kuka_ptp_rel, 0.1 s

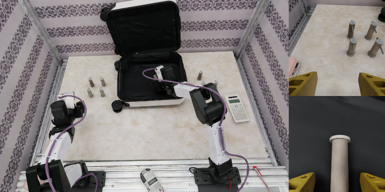R joints 23 126 81 3 -2 -2, 516 -71 38, 66 32 -68, 44 -90 0, 51. L joints 15 61 25 8 7 4, 332 358 139, 87 8 -48, 8 -100 -1, 46. Camera -174 -15 977, 54 3 -84, -2 -100 -4

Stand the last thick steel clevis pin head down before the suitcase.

R: PTP_REL {A1 -0.04, A2 -0.06, A3 -0.05, A4 0.02, A5 -0.01, A6 -0.01}
R: GRIP(50.7)
L: PTP_REL {A1 0.63, A2 -1.46, A3 0.12, A4 -1.75, A5 0.38, A6 0.48}
L: GRIP(46.9)
